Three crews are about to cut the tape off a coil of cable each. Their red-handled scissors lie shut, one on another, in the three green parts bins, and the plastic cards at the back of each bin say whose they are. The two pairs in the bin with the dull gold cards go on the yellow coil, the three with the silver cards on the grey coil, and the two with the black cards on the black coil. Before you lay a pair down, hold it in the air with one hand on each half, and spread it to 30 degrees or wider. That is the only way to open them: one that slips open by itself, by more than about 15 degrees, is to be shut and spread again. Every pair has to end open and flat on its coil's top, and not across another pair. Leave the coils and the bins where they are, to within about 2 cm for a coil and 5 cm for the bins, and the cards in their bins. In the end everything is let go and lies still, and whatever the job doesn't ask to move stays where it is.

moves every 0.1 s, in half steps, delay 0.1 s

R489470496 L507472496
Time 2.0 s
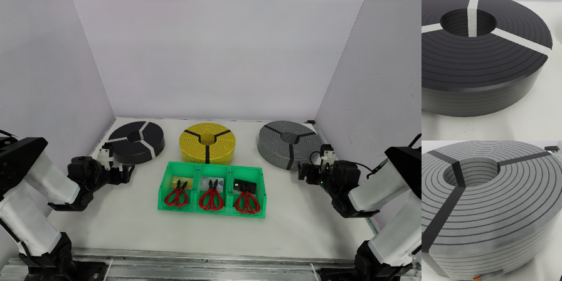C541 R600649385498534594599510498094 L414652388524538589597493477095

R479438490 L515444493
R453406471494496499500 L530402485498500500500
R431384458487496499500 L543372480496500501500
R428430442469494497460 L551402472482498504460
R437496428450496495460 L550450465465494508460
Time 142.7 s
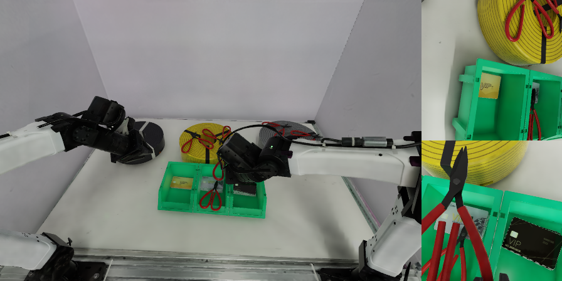C541 R519629358485577562599508514009 L451618367545577546585448505031

R422464546506474501492 L549458471491492479500
R427470542505472497492 L540460477492490481500
R433470539505472495492 L535458482494490483500
R426466545505470497492 L539456483496492482500
R429470542505474497492 L536458486497492484500
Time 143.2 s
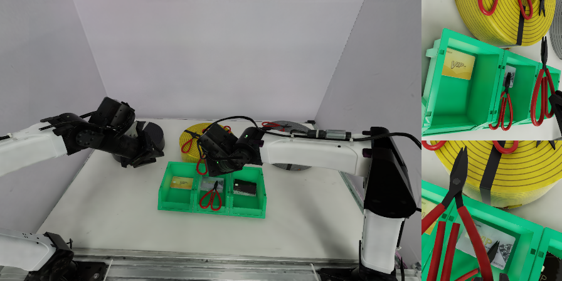C541 R505629366482578560596500528009 L462615360552575540579440510031

R444472533503476497492 L522462497499492488500
R453468527504480499492 L511466504502494491500
R460466523503482503492 L504468509505494493500
R465464520503484505492 L502472510507496494500
R469464519503486505492 L502472510507496496500
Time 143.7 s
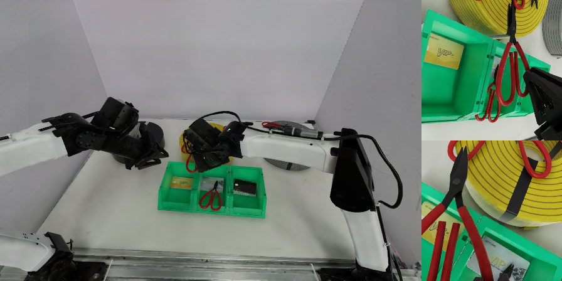C541 R496631371482579558592493538009 L465613357555574539576437515031

R469464519504488507492 L502472510507498496500
R469464517504488507492 L500474510507498496500
R469466517504490507492 L499480506
R473464516504490509492 L498490502
R476464513504492509492 L498496502
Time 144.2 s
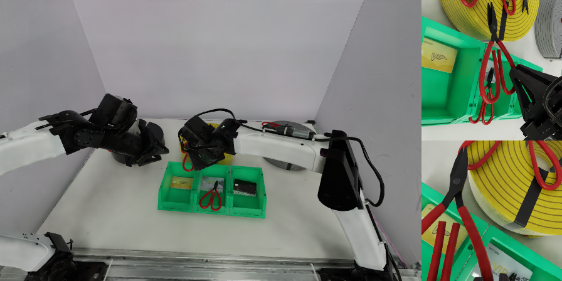C541 R493631373482580557590490543009 L466610358556572541575435513031

R484464510505494511492
R484462510505494513492
R484460510505496513492
R484462510505496513492
R484462510505496513492
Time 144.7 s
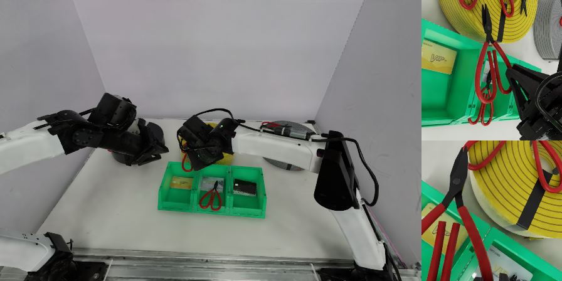C541 R492631374482581556589489544009 L466610359556572542574435513031

R486466509505498513492
R489470506505498511492
R491474504504500509492
R494476501504500507492
R498478500
